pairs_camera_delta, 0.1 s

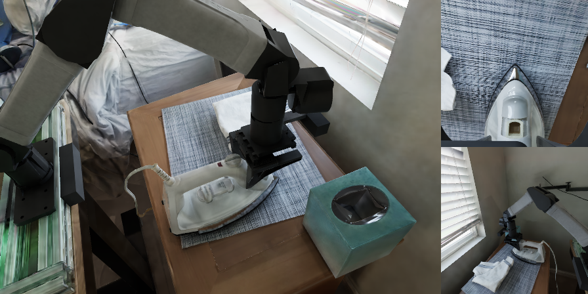R 44 52 583, 4 68 73, 35 68 -65, 59. Camera 551, -13 -66 -74

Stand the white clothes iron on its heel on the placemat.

position x=-1 y=+2 z=+1 rotation rx=+0.1 ry=-0.3 rz=-0.2 grip=-7
